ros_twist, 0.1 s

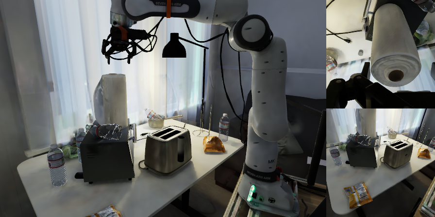R 615 162 541, 35 -19 -91, 48 88 0, 88. Camera -53 797 567, 53 -80 -26, -83 -55 0

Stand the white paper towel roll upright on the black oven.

twist: {linear: {x: 0.003, y: -0.004, z: 0.002}, angular: {x: 0.00, y: 0.00, z: 0.00}}
gripper: {position: 0.087}
